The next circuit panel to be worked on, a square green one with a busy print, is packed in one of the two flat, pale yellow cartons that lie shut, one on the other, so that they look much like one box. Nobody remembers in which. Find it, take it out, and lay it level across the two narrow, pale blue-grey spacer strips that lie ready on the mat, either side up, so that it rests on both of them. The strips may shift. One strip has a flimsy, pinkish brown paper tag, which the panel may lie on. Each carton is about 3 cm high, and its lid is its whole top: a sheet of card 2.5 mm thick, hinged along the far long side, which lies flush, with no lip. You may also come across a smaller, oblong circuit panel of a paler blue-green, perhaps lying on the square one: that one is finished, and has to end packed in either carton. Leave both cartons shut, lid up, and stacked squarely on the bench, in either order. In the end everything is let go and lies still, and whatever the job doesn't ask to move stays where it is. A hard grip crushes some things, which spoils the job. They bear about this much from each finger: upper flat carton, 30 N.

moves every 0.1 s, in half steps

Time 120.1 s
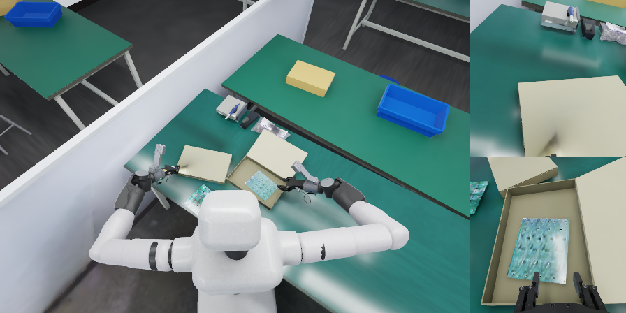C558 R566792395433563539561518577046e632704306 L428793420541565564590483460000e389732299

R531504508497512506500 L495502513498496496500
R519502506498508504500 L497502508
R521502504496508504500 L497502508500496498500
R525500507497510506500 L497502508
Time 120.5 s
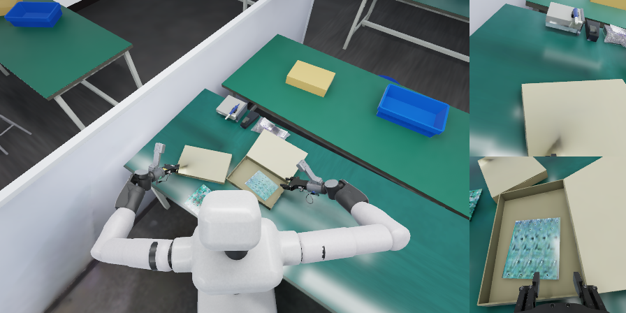C558 R570792396432561542565522573046e632704306 L427793422540565564591482462000e390733300

R531502508497512506500 L493502511500496498500
R529502509497512506500 L493502513500496496500
R529502509497512506500 L493502513498496496500
R521502504498508504500 L497500508
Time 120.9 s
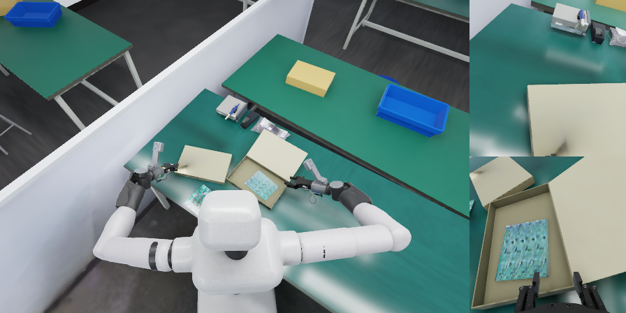C558 R575792398433558546569527567046e632704305 L426794424539565565591480465000e391734302

R521504504498508504500 L497500508500498498500
R525502505497510506500 L497502508500496498500
R529502509497512506500 L495502511
R529502509497512506500 L495502513500496496500
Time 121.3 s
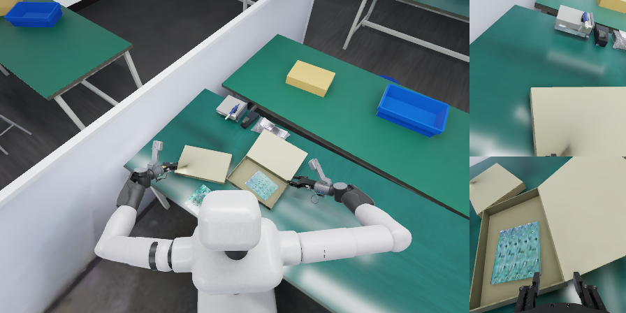C558 R580792400434555551573531561046e632703305 L424794426538565566592479467000e391734303

R529502509497512506500 L493502511498496496500e511514507
R521502504496508504500 L497502506
R519502504496508504500 L497502508500496498500
R525500507497510506500 L495506509
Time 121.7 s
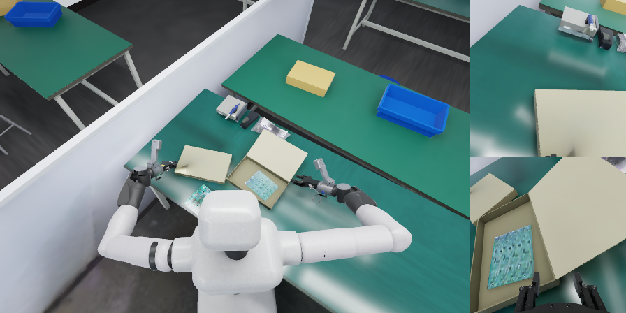C558 R585792401435553554575536555046e632703305 L423794428538565566593478469000e393736304

R529502509497512506500 L495504511498496498500
R529502509497512506500 L495502511498496496500
R529502507497512506500 L495502513
R519502504498508504500 L495502507
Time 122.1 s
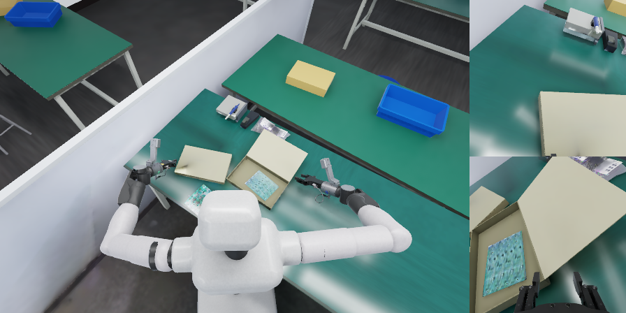C558 R590791403437551558578541548046e632704305 L422794430537565566593476471000e394737306

R515504508498506504500 L497502506500496498500
R520504514497508506500 L497504508
R522504518497510506500e498518498 L495504513498496496500
R520504518497510506500e498518498 L493502513498496496500
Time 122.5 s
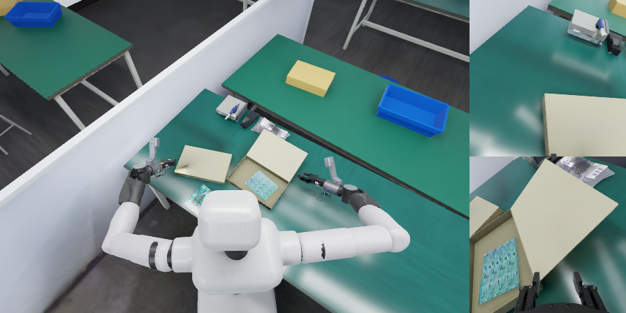C558 R594791407439549562579545543046e632705305 L421795432536565567593475474000e395738307

R519508512497510506500 L495502511
R512508503496506504500 L499502506
R503504510 L500502504500498500500
R500504518 L500502504
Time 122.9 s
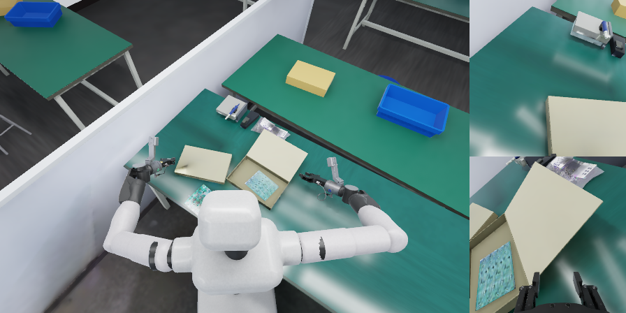C558 R597793408440549563579548538046e631707305 L420795433535565567594475475000e395738309

R499502522 L500502504500498498500
R498498520 L498502504
R498500518 L498502504
R498500516 L498502504500498498500
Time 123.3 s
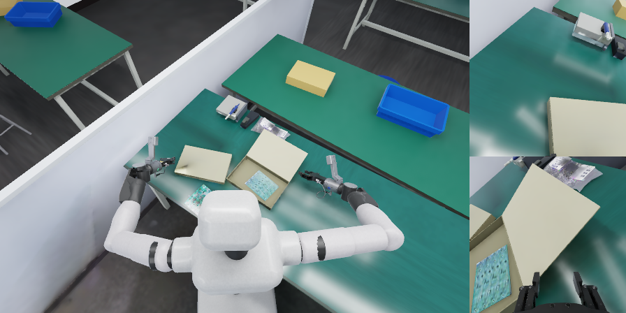C558 R597794412440549563579548538046e631710307 L419795434535565568594474476000e396738309

R498498516 L500502504
R498498514
R500498514 L498500504
R499500512 L498502504498498498500
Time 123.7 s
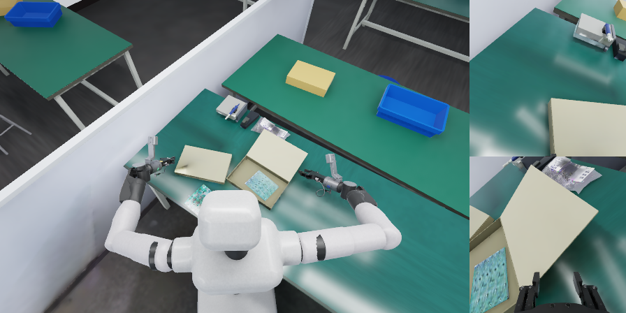C558 R597794414440549563579548538046e630712309 L419795435535565568594473477000e396738310

R499498512
R497498510 L500500502
R499498510
R499498508 L500502502
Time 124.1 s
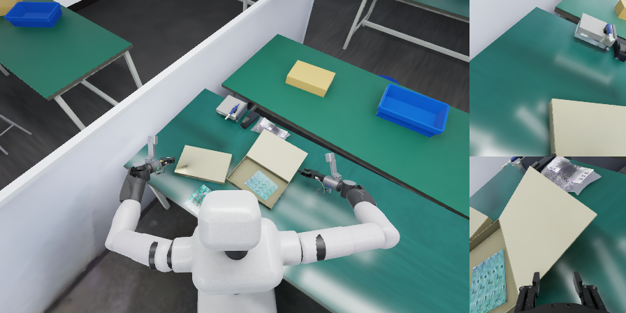C558 R597794415440549563579548539046e630713310 L419795435535565568594473478000e396738310

R499498508
R499498510 L500502502
R499498510
R499498510 L498500502
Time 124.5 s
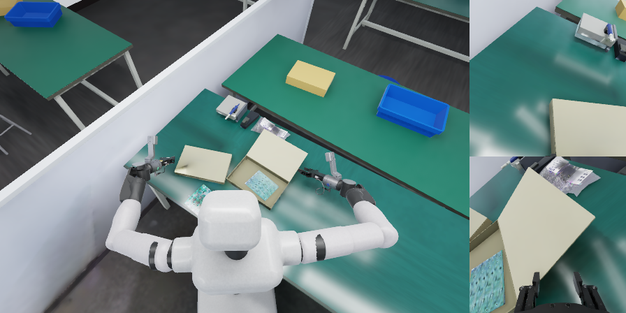C558 R597795416440549563579548538046e629714310 L419795435535565567594473478000e397738311

R497498508 L498500502500498500500
R497498508
R499500508 L500500502
R501500510
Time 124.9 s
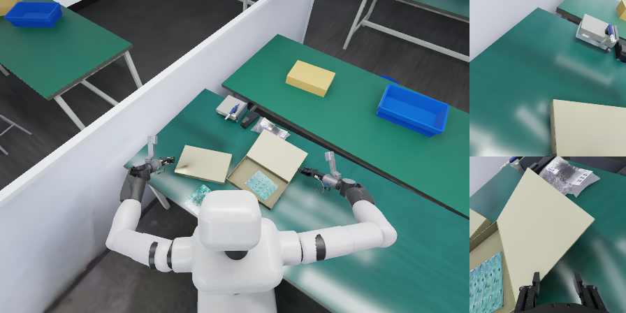C558 R597795418440549563579548539046e629715311 L419795436535565568594473479000e397738311

R499498506
R498496504
R498496504
R498496502
R498496502
hold
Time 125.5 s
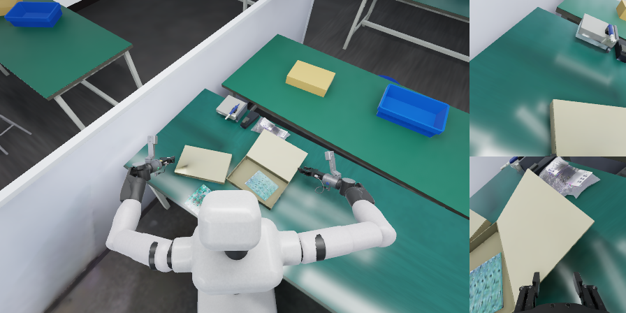C558 R596795418439549563579548539046e629715312 L419795436535565568594472479000e397739311

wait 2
R491500509
R482500516
R474500521
R474500521502500500500
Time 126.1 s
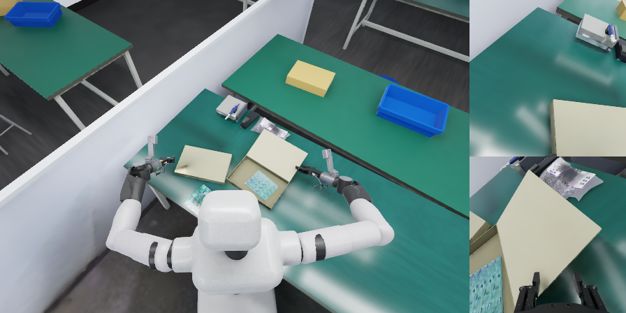C558 R593795421440549563579547539046e628716313 L419795436534565568594473479000e397739311

R476500521
R476498521
R483498514
R490490499506500497500
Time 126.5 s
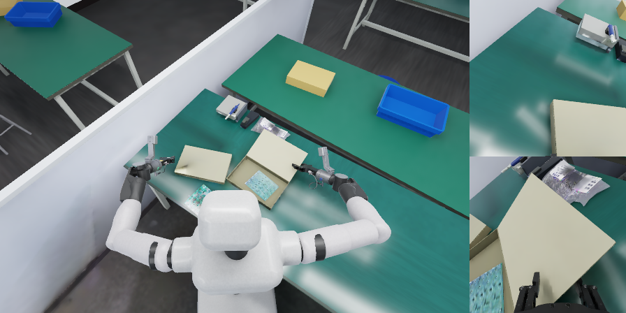C558 R590794424440548564579546539046e627718314 L418795436534565568594473479000e397739311

R492484487511498493500
R488482479513494492500
R487482477515494494500
R492490483509496495500
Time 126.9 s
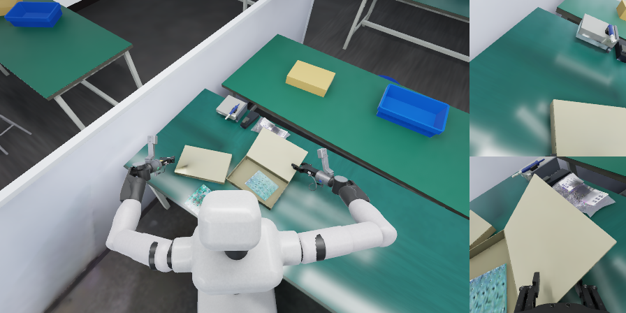C558 R588789422440544567580538546046e629714311 L418795436534565568594473479000e397739311

R492496481507496495500
R490488479513494494500
R487488475515494492500
R487490475513496492500
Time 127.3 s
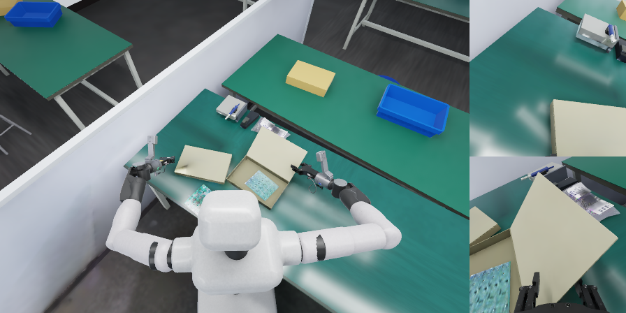C558 R586786419440540570580529552046e630711308 L418795436534565568594473479000e397739311

R485490474513496492500
R485490474515496492500
R485492474515498492500
R487496475513498492500
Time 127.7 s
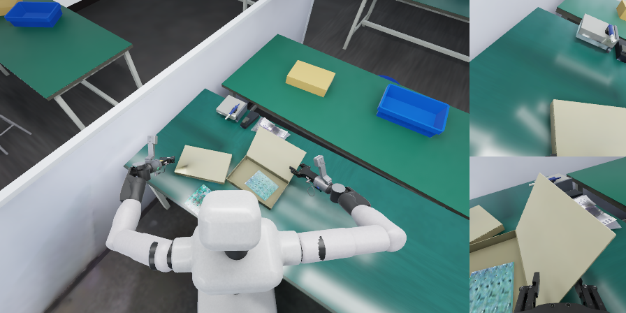C558 R583782415441534573581517557046e631708306 L418795436534565568594473479000e397739311

R487494473513498492500
R487494473515498492500
R485494474515496492500
R485496476513498494500
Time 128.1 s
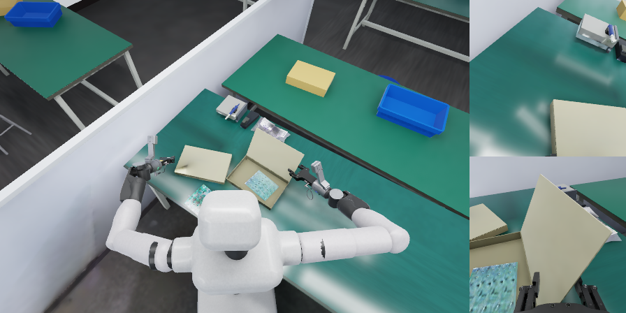C558 R580780411442528576580505559046e632706304 L418795436534565568594473479000e397739311

R485496476513500492500
R485496474513500490500
R483494474513502490500
R485496476513502490500
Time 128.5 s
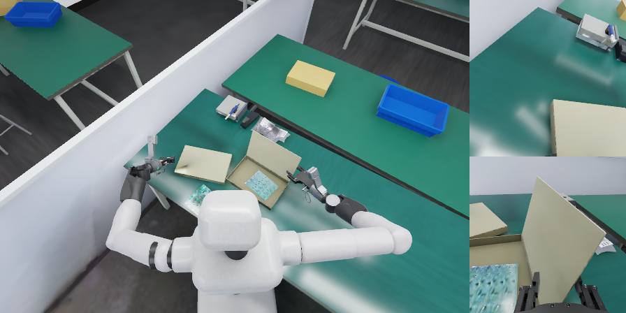C558 R577777407445523580581492558046e632704303 L418795436534565568594473479000e397739311

R483498474513500492500
R485498474513502490500
R483496472513502490500
R483496474511502493500
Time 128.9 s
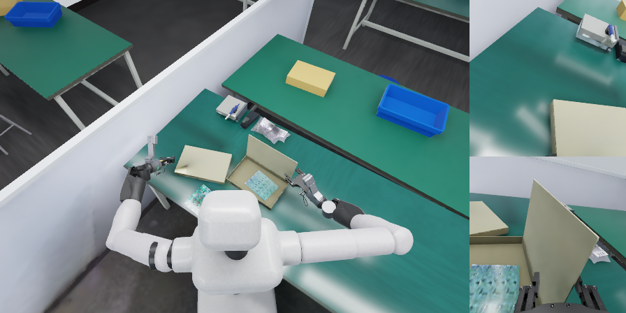C558 R574775404447519583580481556046e632703302 L418795436534565568594473479000e397739311

R483500476509502493500
R483502474509500491500
R483504472509500491500
R483504472509502491500
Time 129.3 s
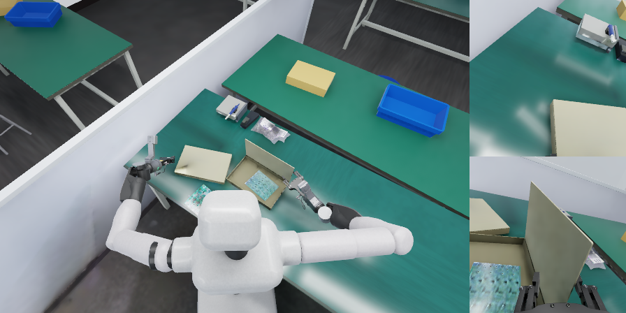C558 R571774399449514585579469553046e632703302 L418795436534565568594473479000e397739311

R481504472509502493500
R481506472507500493500
R483512472503500494500
R483512472503500494500
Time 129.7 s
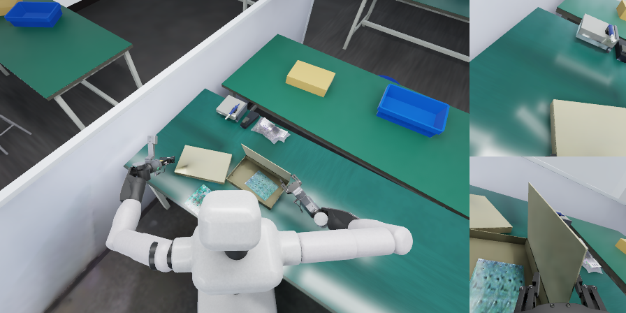C558 R567774394450512586577461550046e632703302 L418795436534565568594473479000e397739311

R481514472503500494500
R481514472503502494500
R481512472503502492500
R481512472503500494500
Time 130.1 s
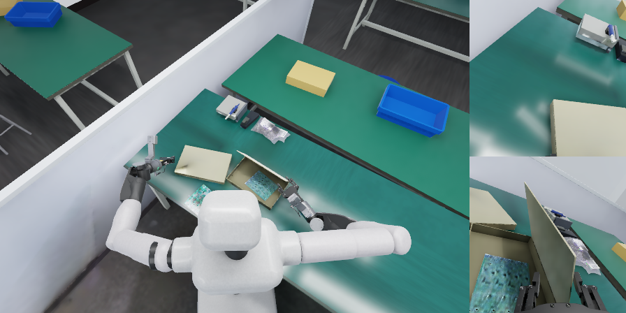C558 R564776389452511587575454548046e632704302 L418795436534565568594473479000e397739311

R483516476499498494500
R485524478497500494500
R485522478497500494500
R485524476497498494500
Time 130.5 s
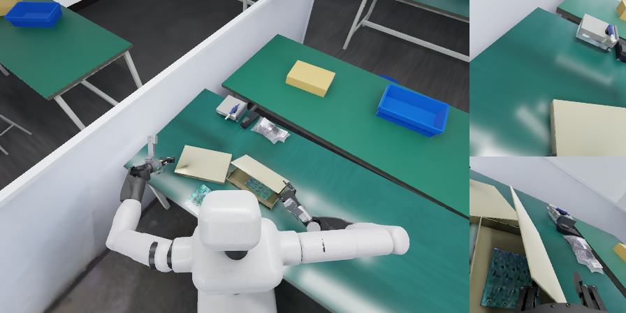C558 R561779385452513587573451548046e632706302 L418795436534565568594473479000e397739311

R485522476497498494500
R487524477495500494500
R485524478497500494500
R488520481
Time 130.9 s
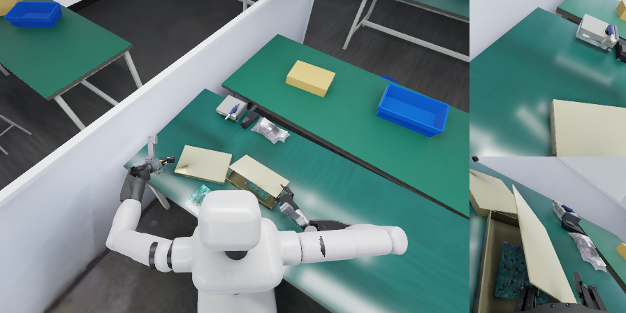C558 R558783382452516586570448549046e632708302 L418795436534565568594473479000e397739311

R490524483498500496500
R492528485
R492532483498498496500e497522490
R492532483497498494500e497522488
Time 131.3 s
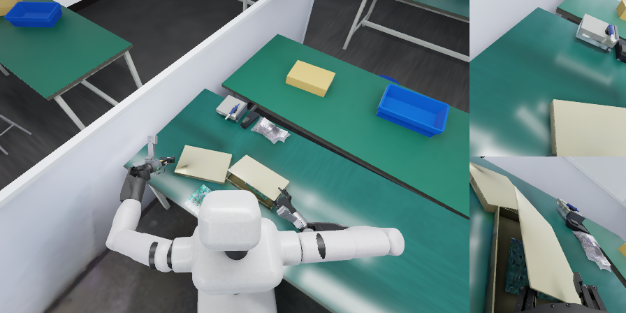C558 R556787379452517586568446549046e631712301 L418795436534565568594473479000e397739311

R494534481497500494500
R492534481497500494500
R494532485
R494528487498500496500
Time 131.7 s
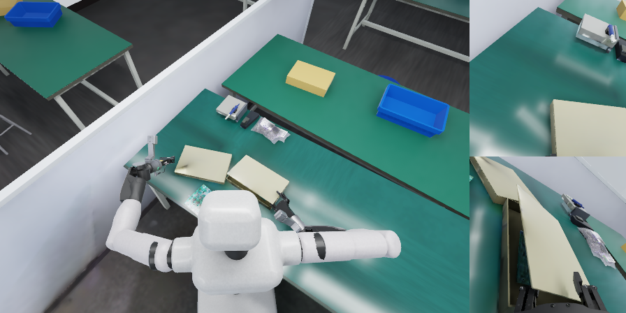C558 R555792377452520586566444550046e631715300 L418795436534565568594473479000e397739311

R506518483
R518508482
R524508479
R522508481
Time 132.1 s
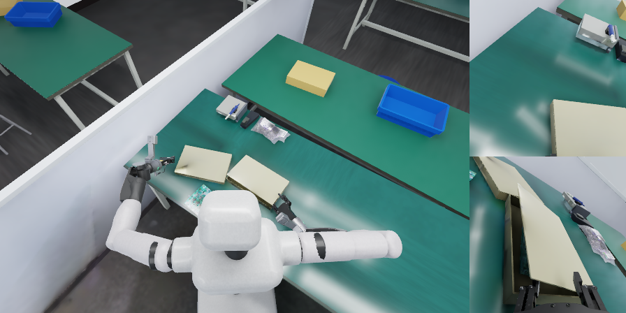C558 R557793374452520586566444550046e631714300 L418795436534565568594473479000e397739311

R520508482
R518508484
R516508484
R515508486
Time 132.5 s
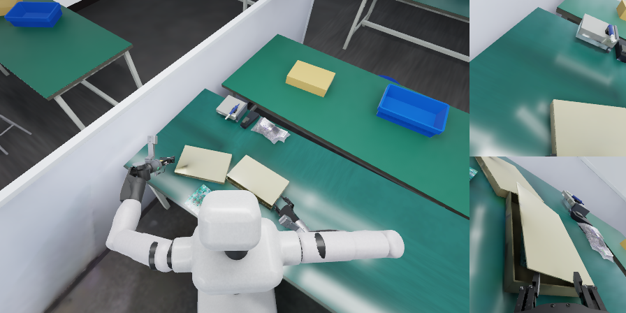C558 R560794372452520586566444550046e631713300 L418795436534565568594473479000e397739311

R515508486
R513506488
R511506491
R507494493
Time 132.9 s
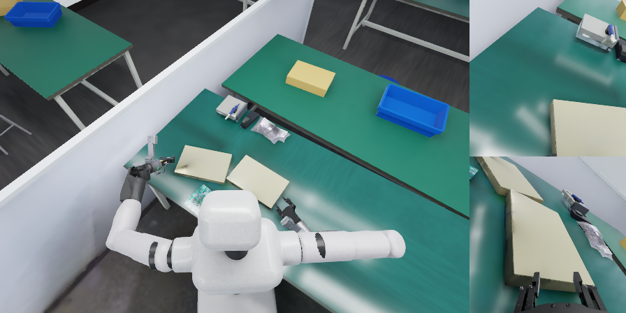C558 R562794370452520586566444550046e631711300 L418795436534565568594473479000e397739311

R507482491
R505474491
R505482493
R504494496
